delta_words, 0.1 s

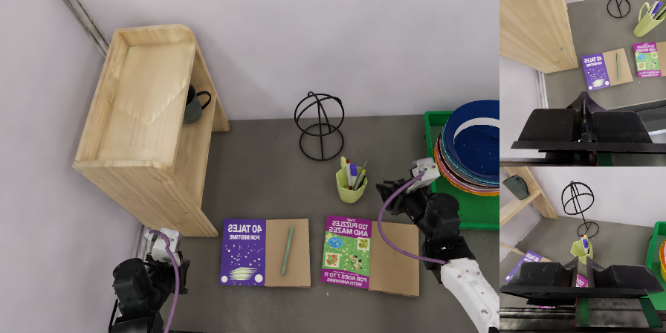R 179 942 423, -42 19 89, 89 27 36, 17. L -305 877 232, 20 58 79, 97 0 -25, 0. Camera 1154, -15 87 47, 99 17 0

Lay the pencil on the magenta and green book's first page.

R left 1 down 7 away 19 tipnear 2 tipleft 1 close 1
